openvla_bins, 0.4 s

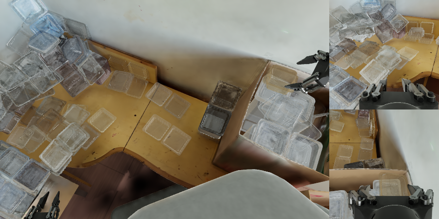R 388 -105 733, -35 0 94, 52 -83 20, 88. L -378 287 818, -2 -50 86, 100 -3 1, 35. Camera 1080, 0 -43 -90

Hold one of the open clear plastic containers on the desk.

116 152 92 172 113 127 255 142 100 149 125 138 150 0
